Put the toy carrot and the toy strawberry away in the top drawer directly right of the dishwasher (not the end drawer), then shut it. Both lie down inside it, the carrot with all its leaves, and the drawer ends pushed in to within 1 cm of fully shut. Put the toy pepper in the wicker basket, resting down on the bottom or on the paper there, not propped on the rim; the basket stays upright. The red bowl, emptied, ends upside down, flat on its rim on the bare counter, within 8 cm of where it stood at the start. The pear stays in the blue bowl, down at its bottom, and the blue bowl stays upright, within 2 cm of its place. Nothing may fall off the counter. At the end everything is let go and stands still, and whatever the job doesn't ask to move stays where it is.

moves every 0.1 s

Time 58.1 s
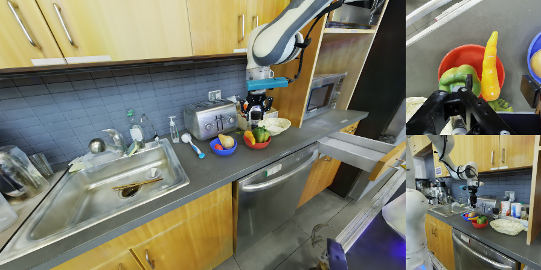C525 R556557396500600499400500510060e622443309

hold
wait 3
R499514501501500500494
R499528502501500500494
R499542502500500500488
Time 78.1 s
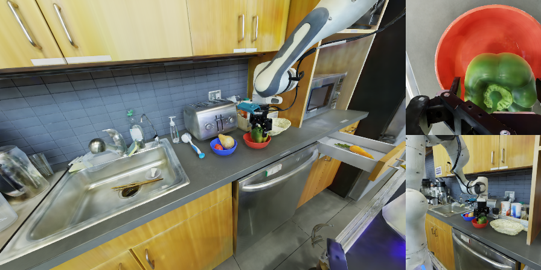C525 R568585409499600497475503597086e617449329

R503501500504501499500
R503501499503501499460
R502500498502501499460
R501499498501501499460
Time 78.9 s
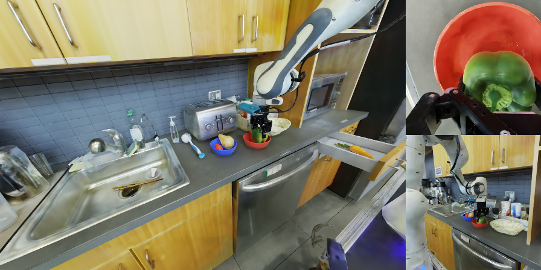C525 R568586409500600500476500597074e617449329

hold
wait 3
R501489501
R502480502
R504464503
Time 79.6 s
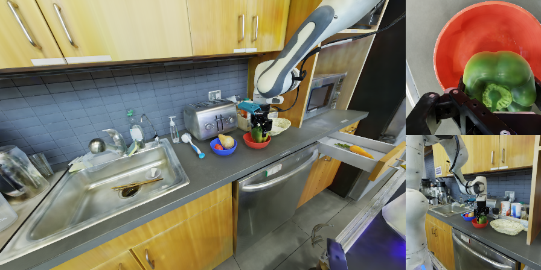C525 R568584409500600501476499597074e618448328

R507452504
R507449505
R507450506
R505466504
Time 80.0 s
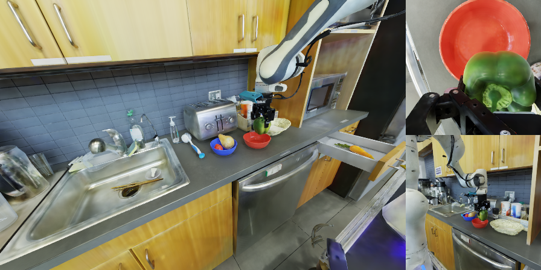C525 R571570411501600503478498597074e621445320

R502481503497498501490
R500493501497498501490
R499499501496498501490
R498500502496498501490
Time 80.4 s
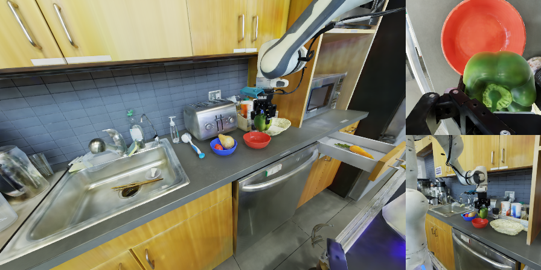C525 R572567411501600503478498597074e622444317

R498500502496498501490
R497499503497498501490
R497500504
R496501503
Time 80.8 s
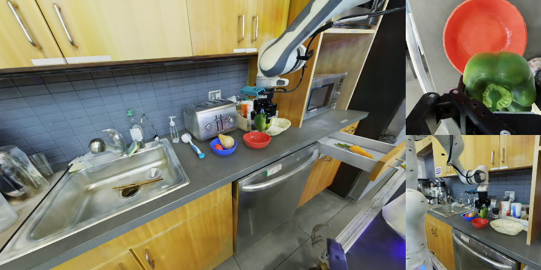C525 R572566411500600500476500597074e622444318

R497502502
R498502500
hold
hold
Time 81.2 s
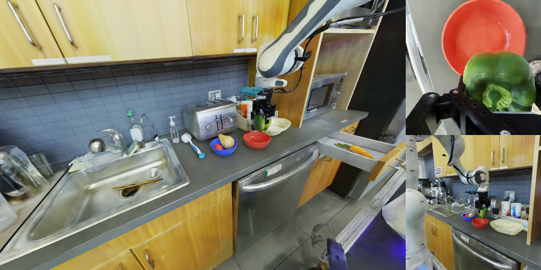C525 R571567411500600499476501597074e622445319

hold
hold
R514492495501498500490
R528485490501496500490
R549477491501492500490
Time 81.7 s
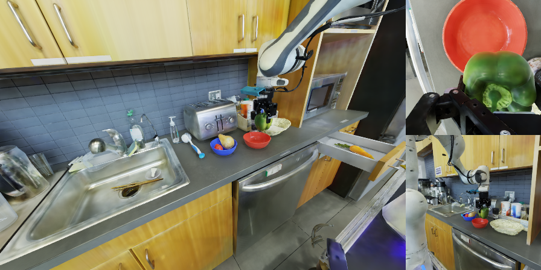C525 R574566412500600499473501596074e623444318

R565471491501489500490
R570475508501488501490
R567481523501488501490
R553494541501489501490
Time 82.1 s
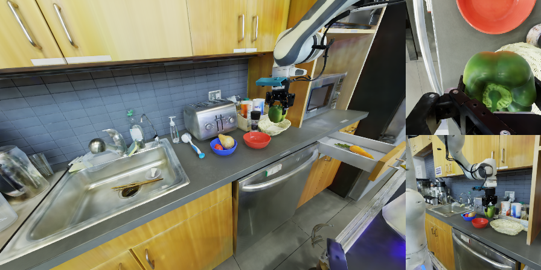C525 R594558416500600500462500593074e628443313

R541503554500489500490
R528511561499490500490
R521518564499490500490
R515525556498493499490
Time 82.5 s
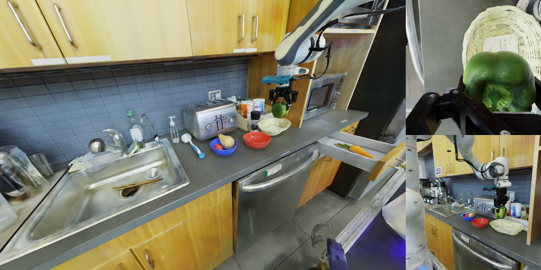C525 R604559432499600501453499588074e627446323

R513529547499495499490
R507529532499497499490
R504527521
R501518513
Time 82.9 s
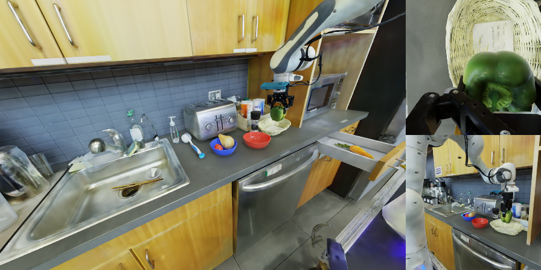C525 R607568440500600498451502587074e626450334

R500510509
R500503507
R501500506
R501499506
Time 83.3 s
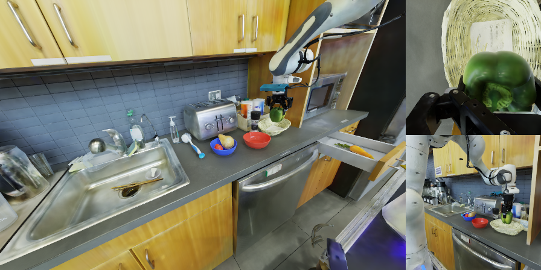C525 R607569441500600499450501587074e625451336

R501500504
R501501502
hold
R499502500
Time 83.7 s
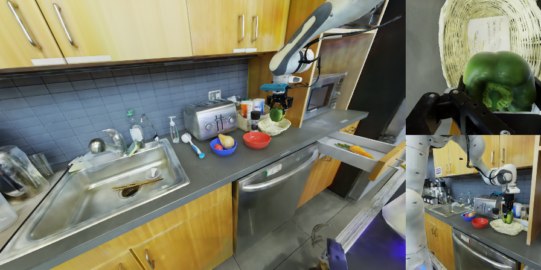C525 R607569442500600500450500587074e625451336

R498502499
R499501499
hold
hold
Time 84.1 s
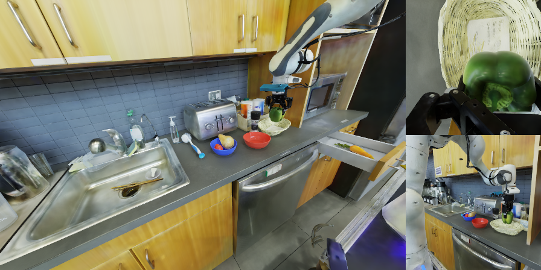C525 R607569442500600500450500587074e625451336

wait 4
R498509498
R497518498
R496527497
R495531496
R495530496
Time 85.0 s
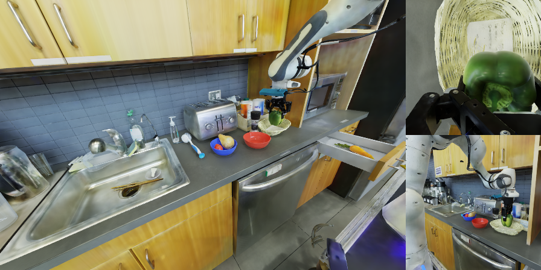C525 R606575442500600500450500587074e624452338

R495526497
R496519498
R496514498
R497508498
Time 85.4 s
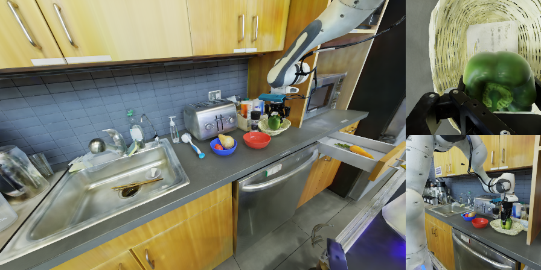C525 R605582441500600500450500586074e623454342

R497504498
R497501498
R497500498
R498500498
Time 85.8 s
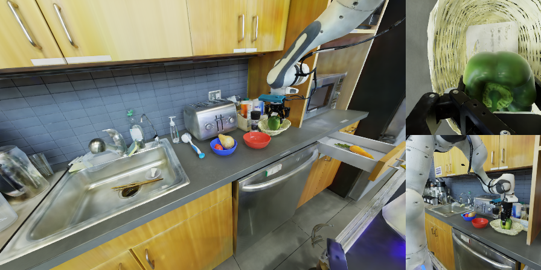C525 R605583441500600500449500586074e623455342

R498500498
R499500498500501500514
R500499499500501500514
R501499499500501500514
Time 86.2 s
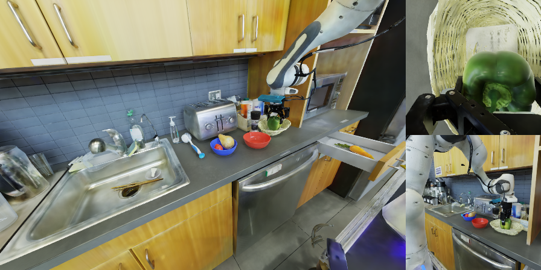C525 R604583441500600500450500587083e623455342

R501499500500501500508
R502499500
R502499500
hold
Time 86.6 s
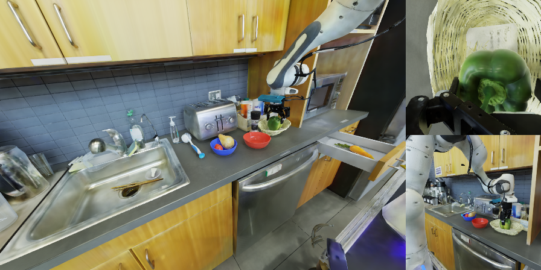C525 R605583441500600500451500587087e623455342

hold
hold
hold
hold
R500485499
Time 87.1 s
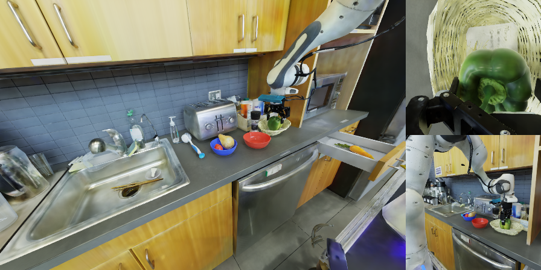C525 R605583441500600500451500587087e623454341

R500471499
R502450494
R505434488
R499427477
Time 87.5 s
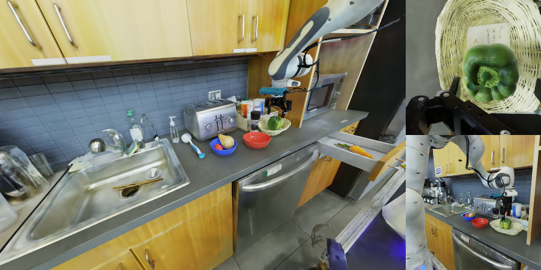C525 R605570440499600501451499587087e625450335

R493427468
R477442455499499499483
R465458445499499498483
R452477441498499498474
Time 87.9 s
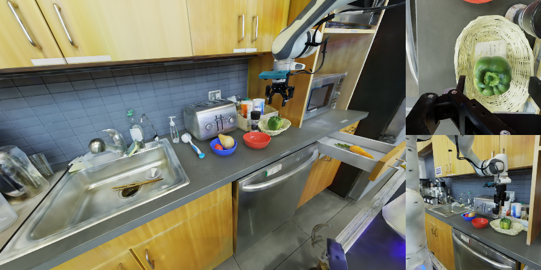C525 R597552430498600501450498587072e627445321

R446488441498500497483
R441497448498500497487
R439502455
R437507463
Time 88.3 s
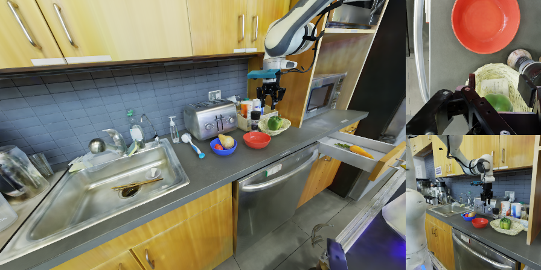C525 R577550414498600500450499587054e626443312

R435510469
R432513475
R429516480
R426519486
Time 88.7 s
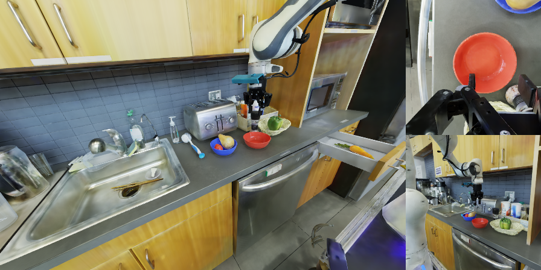C525 R556553403499600500450500587054e622443312

R423521491
R421521493
R420522494
R420522495
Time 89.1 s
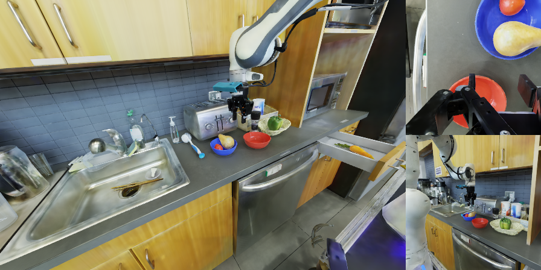C525 R535557396499600500450500587054e615446319

R421521496
R431519499
R440517501
R460513505
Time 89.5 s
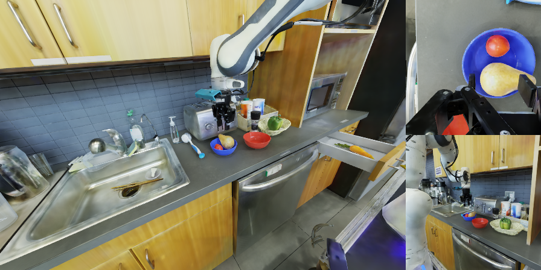C525 R516562392498600500450500587054e607451326

R476509508
R488506510
R494504509
R496503507
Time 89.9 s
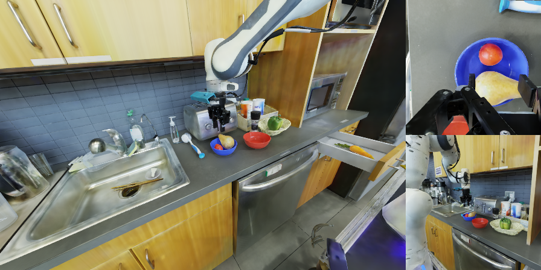C525 R512563393499600500450500587054e604453329

R497501504
R498500502
hold
hold
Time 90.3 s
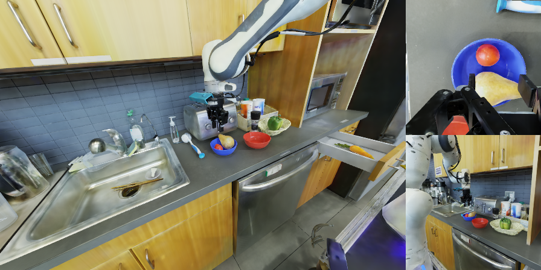C525 R511564394500600499450501587054e603454330

R502499499
R502500499
R502500499
R502500499
R502500499
R502500499
R502500499
R502500499
R502500499
R502500499
R502500499
R502499499
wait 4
